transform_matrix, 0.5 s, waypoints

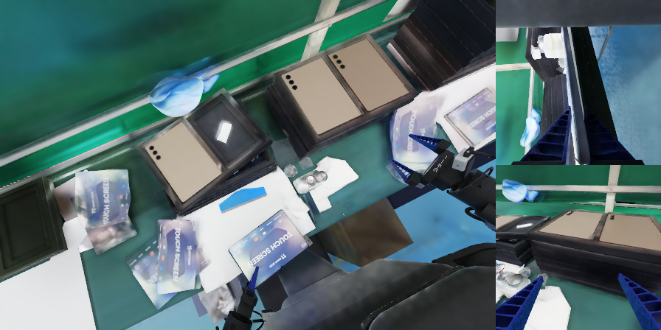R 244 -424 243, 91 34 -26, 35 -94 0, 103. L 67 134 9, 64 -75 -16, -10 12 -99, 18. Camera 267 81 866, 19 -9 -98, -42 -91 0
right matrix: 0.239 0.349 0.906 0.244 0.091 -0.937 0.336 -0.424 0.967 0.003 -0.255 0.243; gripper: 0.103
left matrix: -0.762 -0.097 0.640 0.067 -0.647 0.124 -0.752 0.134 -0.007 -0.988 -0.157 0.009; gripper: 0.018

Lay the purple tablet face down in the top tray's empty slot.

left matrix: -0.831 -0.195 0.520 0.127 -0.556 0.285 -0.781 0.201 0.004 -0.938 -0.345 0.132; gripper: 0.000
